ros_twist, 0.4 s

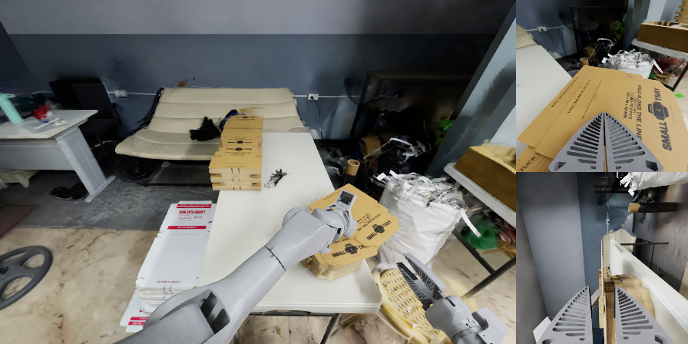R 397 -421 127, 98 21 0, 0 0 -100, 41. L 569 -297 141, 63 -52 -58, -64 -77 0, 0. Base. Camera 52 25 716, 81 0 -59, 0 -100 0

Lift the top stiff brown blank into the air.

right_twist: {linear: {x: 0.000, y: 0.001, z: 0.001}, angular: {x: 0.00, y: 0.00, z: 0.00}}
right_gripper: {position: 0.041}
left_twist: {linear: {x: -0.035, y: -0.014, z: -0.004}, angular: {x: 0.00, y: 0.01, z: 0.00}}
left_gripper: {position: 0.000}
cmd_vel: {linear: {x: 0.000, y: 0.000}, angular: {z: 0.000}}
